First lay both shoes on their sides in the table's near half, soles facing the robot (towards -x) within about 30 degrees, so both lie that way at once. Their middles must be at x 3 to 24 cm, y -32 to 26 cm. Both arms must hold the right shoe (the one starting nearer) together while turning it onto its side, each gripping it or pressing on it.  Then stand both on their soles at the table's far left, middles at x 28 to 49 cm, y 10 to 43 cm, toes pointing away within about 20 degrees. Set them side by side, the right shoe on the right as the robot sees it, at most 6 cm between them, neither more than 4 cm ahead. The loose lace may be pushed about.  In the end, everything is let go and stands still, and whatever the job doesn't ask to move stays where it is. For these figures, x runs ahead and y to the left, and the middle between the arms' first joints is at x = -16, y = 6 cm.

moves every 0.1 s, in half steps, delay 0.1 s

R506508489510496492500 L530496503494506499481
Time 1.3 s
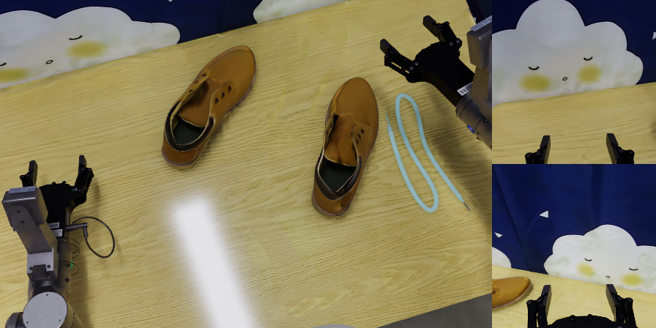C572 R557702365452527583587501550070e600720237 L423735326491528596599499510071e438724183

R514516478519490483500 L560490505488512498481
R514526476513492484500 L558484506492512499487
R516530477513492484500 L557484508494512499500
R515526472519490483500 L566488508490514498500
R516528477513492484500 L558486506492514499500
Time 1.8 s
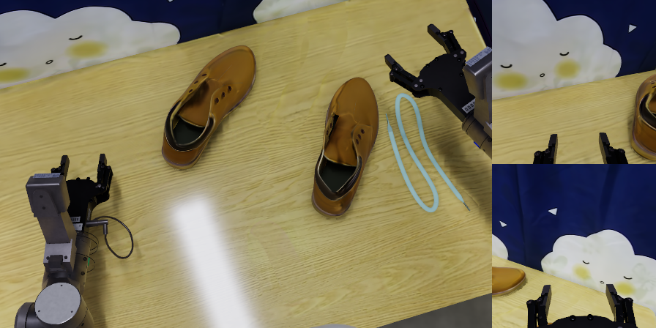C572 R559704360448520583582482555070e603716229 L435734327500536593600498501052e437725186

R517530475513492484500 L560484507494514497500
R516526470520490481500 L570490507492516497500
R515530474513492486500 L562488507494512497500
R515530472513492486500 L560488507494512497500
R516528468519490483500 L568490508494516497500
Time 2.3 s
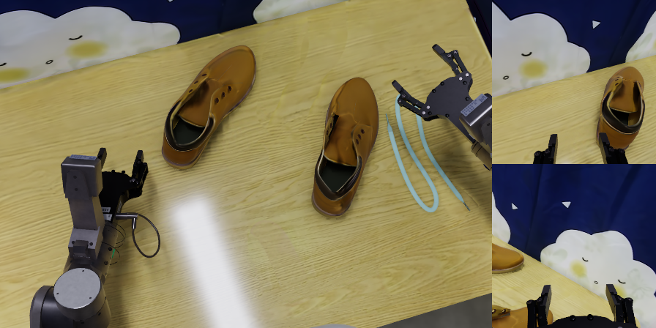C572 R562710354444514581573463557070e605713220 L450733329511543590599496490052e437727192

R515528472515494486500 L560490507496514497500
R515530472513494484500 L560492507497514495500
R514528466520490481500 L570496507495516495500
R513528472515492486500 L560496505494514497500
R514530470513492486500 L562496505496514497500
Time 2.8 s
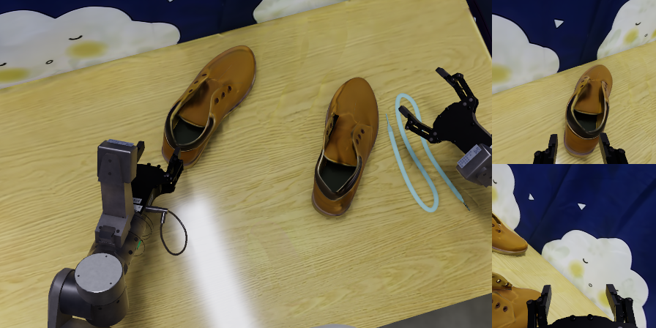C572 R564715346438509578561443555070e604710214 L466731330523546585597493478052e437728199

R513528464518490481500 L570496507496516497500
R516528470515494486500 L560498505496514497500
R514526470515494486500 L560498505499514496500
R513528462519490483500 L568500504499516496500
R514526468515492486500 L560500505498514498500e492500531
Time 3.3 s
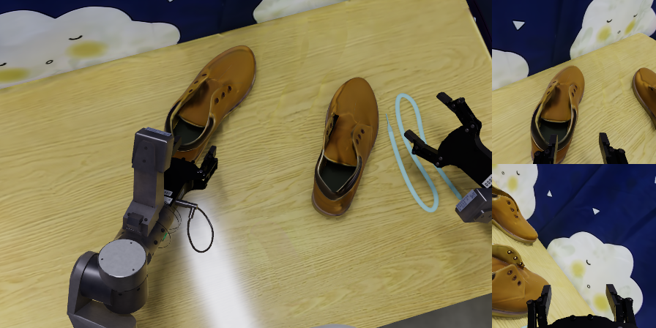C572 R566721338433506574547427549070e603710210 L481731331534548581594490466052e439729205

R514528468515494486500 L560500505498514498500e490500533
R511528461521492484500 L566502506498516500500
R512526468517494487500 L558502504498514498500
R512524468515494486500 L562500505500516498500
R511526459519490483500 L568504504502518498500
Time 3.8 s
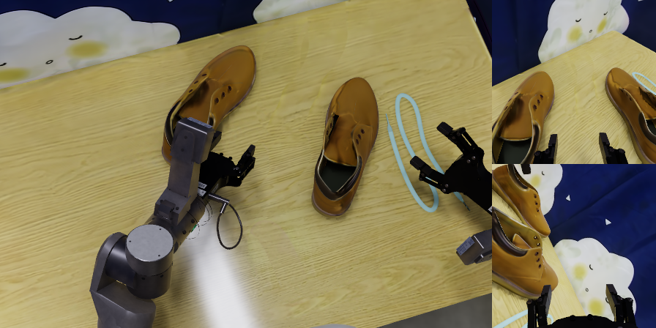C572 R568727328428505569533414540070e599711208 L496731332545548575588487455052e438730213

R512524468517494487500 L560502505502514498500
R512524468517494487500 L558504504500514498500
R510526457521492484500e568442484 L568504504502516498500e495494540
R503532450515488482500e574434485 L558504504502514498500e490494535
R503538440518484481500e553448487 L556508504502514500500
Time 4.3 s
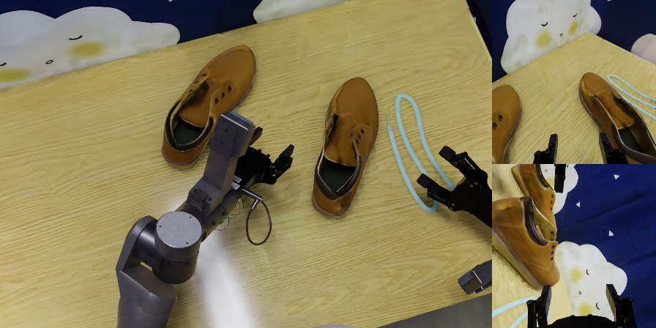C572 R571732321425503566519405526070e600709206 L512732333556546569581486443052e439729220

R503538440518486481500e526470491 L558508504502516500500
R505534450515490484500 L558504502504516501500
R505520474507494493500 L532502504504508501500
R505512483507496495500e532468502 L526502503502506500500
R502514480508496491500e544456504 L528504503502508500500
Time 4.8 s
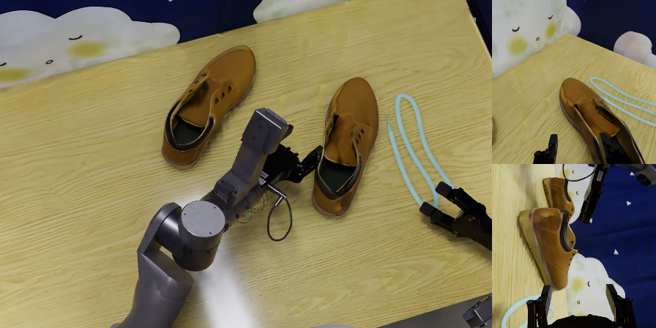C572 R572738311420503560506401513070e607702204 L523734333563545563575488435052e439728227

R499522471504494491500 L530502501502508498500e492492523
R500516476503496494500 L522502502e490492521
R503512484505496495500e531468510 L516504503502504502500
R502510486505496495500e536464513 L516504501
R499512484501496496500 L516502501502506500500
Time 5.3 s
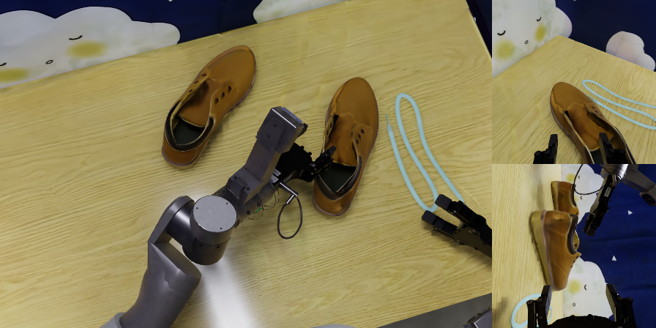C572 R572741307418505557500400508070e613695205 L528735334566544561572488431052e438727231

R501512484503498496500 L518500501
R501510486505498497500 L514502502502504500500
R501506492e513486506 L510500500
Re511488506
hold
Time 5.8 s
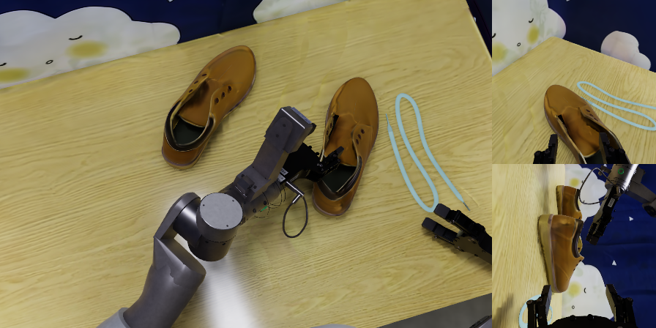C572 R572743304417505556497400505070e616692206 L531735334568544559570489429052e438726233

hold
hold
L504516503498492500500
L505534505498482500500
L506550499494488501500
L507552495491498504500
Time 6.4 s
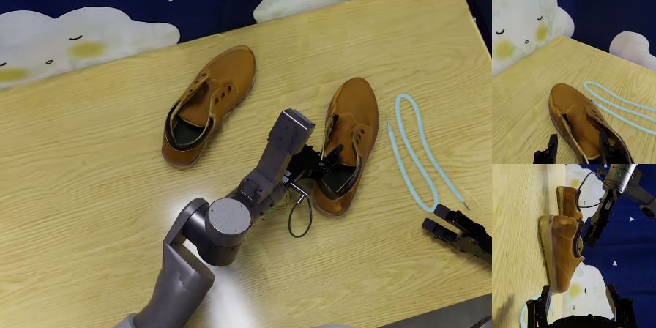C572 R572743304417506556497400506070e617691206 L532739335563544564574489434052e441727231

L500540500493500505500
L500528500495502503500e489494514
L500514500498500502460e488494512
L496506501500500502460
L500502500500500500460
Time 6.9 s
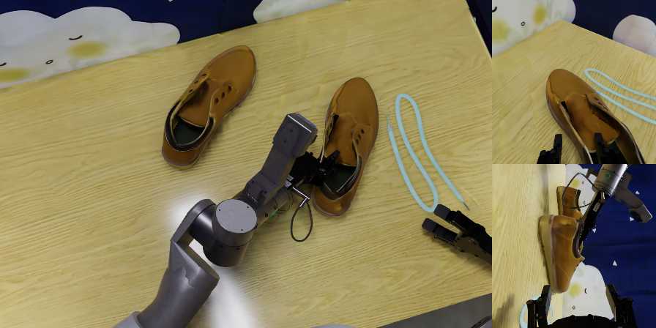C572 R572743304417505556497400506070e617691206 L533746335562548562575488434031e441727232

L496502501500500502478
L498502500500500502489
L498502502500500500494
L498502502500500500494
L498502502500498500494
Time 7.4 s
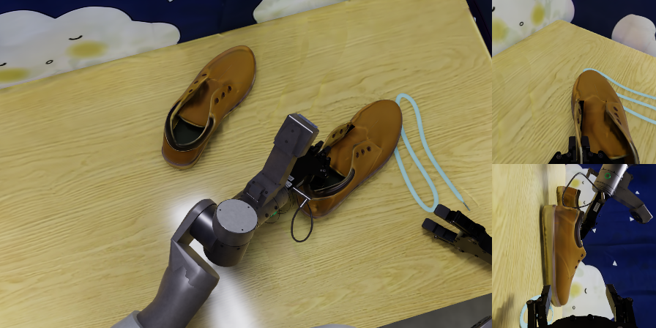C572 R572743304417505556497400506070e617691206 L533746334562549561574488434007e441727232

L500482502
L502464500502498498494
L503454474505512497494
L504454444504526499494
L498470453504522501494
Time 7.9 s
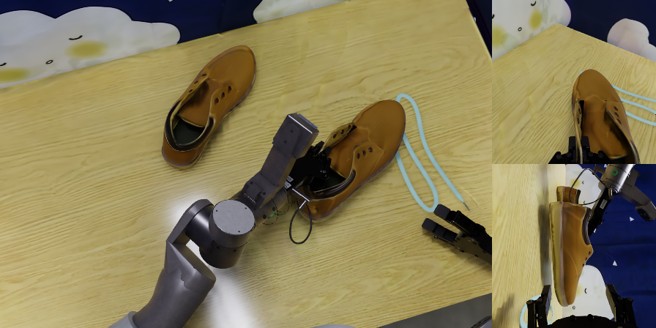C572 R572743304417505556497400506070e617691206 L532741331565548559571489431006e439726232

L501472451504522501494
L503474440504526501494
L501480451504522501494
L501486460504518501494
L503486460502518500494
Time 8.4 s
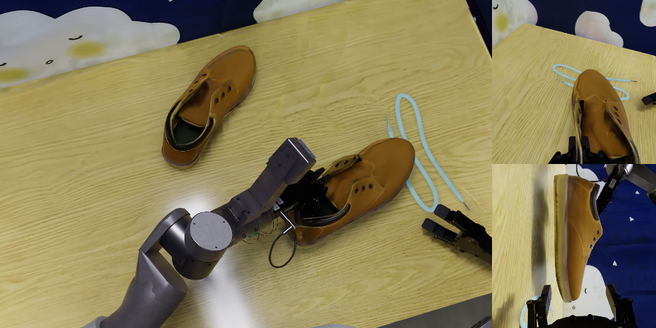C572 R572743304417505556497400506070e617691206 L531738318574549546556492418006e426723232

L504486458502518500494
L502488468502514500494
L502490476502510498494
L505474483502508498494
L505460483502508498494
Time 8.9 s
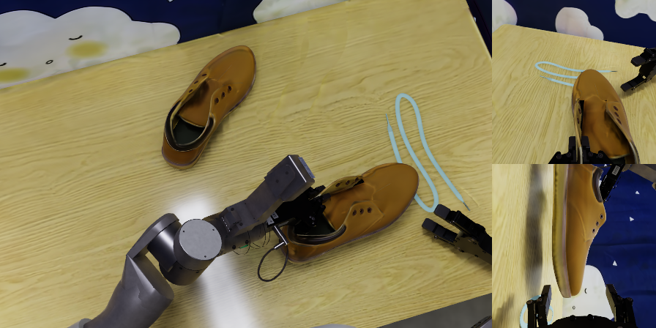C572 R572743304417505556497400506070e617691206 L531736311578550539548493413006e421721232

L506464489502506498494
L503480496
L505492497
L505492497
L505492497
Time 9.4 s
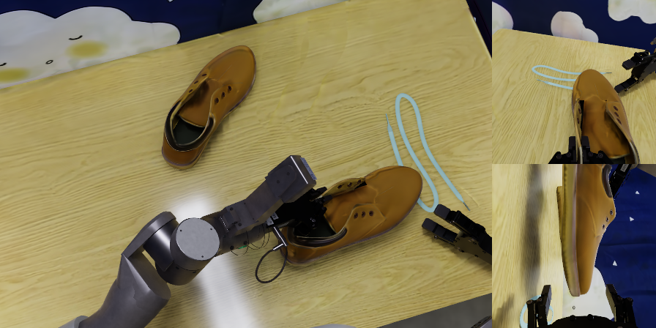C572 R572743304417505556497400506070e617691206 L531732310578550537546493412006e420720233

L505492497
L504494499
L502496498
L502496498
hold
hold
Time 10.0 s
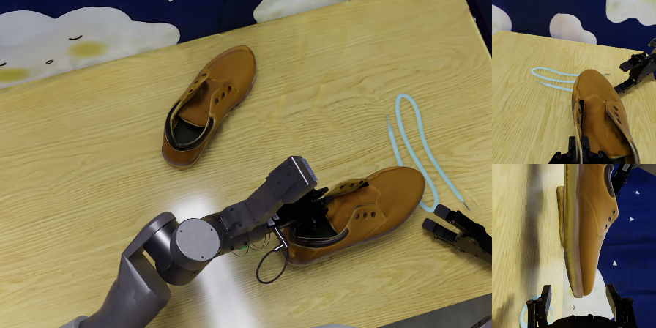C572 R572743304417505556497400506070e617691206 L531732309579549537546493411006e420720233

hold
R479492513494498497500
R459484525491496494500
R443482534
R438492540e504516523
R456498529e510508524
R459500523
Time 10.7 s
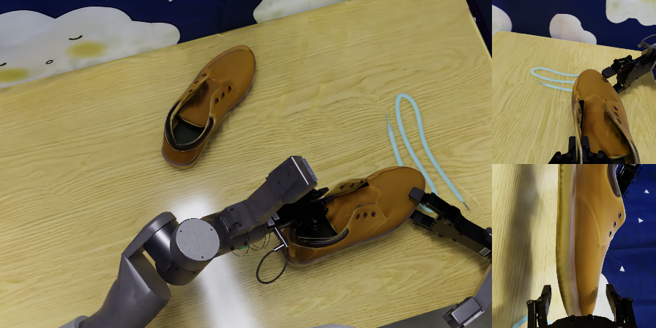C572 R562742310417510554495401510070e616693208 L531732309579549537546493411006e420720233

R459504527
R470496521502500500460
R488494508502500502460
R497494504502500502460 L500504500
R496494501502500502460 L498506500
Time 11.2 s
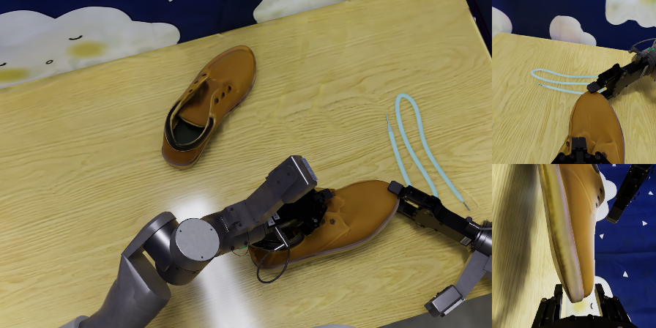C572 R556743314416510554494401510035e616696211 L531731309579549537545493411000e420720233

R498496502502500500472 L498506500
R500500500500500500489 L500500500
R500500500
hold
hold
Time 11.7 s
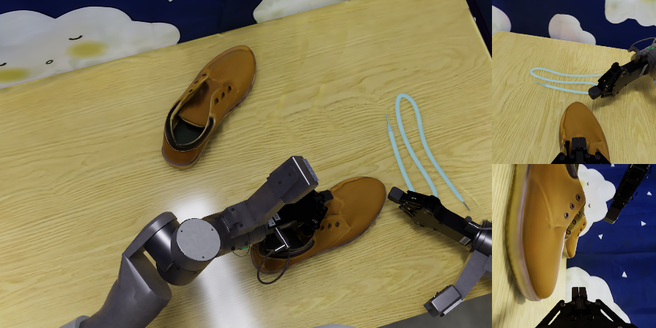C572 R555742314416510554495401510000e616696211 L532731309579549536545493411000e421721232

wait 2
L494498499e502504490
L480496498501498496500e510516465
L460500495497496495500e519526438
L443512492494492497500e524528423
L437520491492490499500e524522425
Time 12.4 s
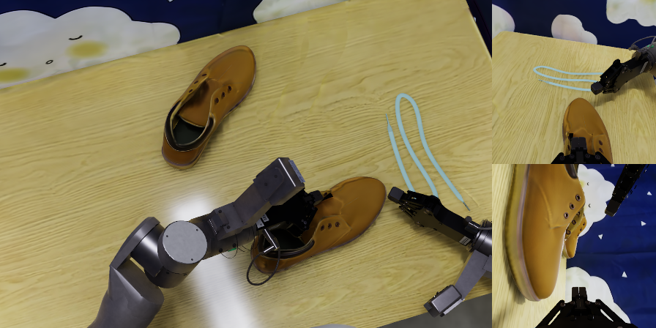C572 R556742314416510554494401510000e616696211 L526731309579548538546493412000e423723226

L453520491492492501500e518514444
L478510496496496499500e511506475
L496502497
hold
hold
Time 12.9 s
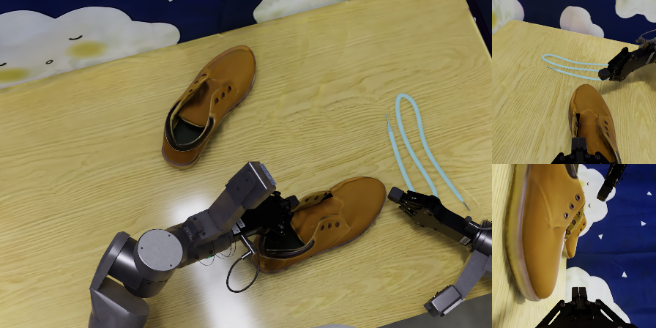C572 R556742314416510554494401510000e616695210 L519733308578549539550490414000e426726216

hold
R521496487502500500540 L498502500500500502531
R541494473504502503540 L498502500500500502531
R553502465502502500540 L500508500500500500525
R555506465502502500540 L502516500500500500506
R555508465502502500529 L500530498
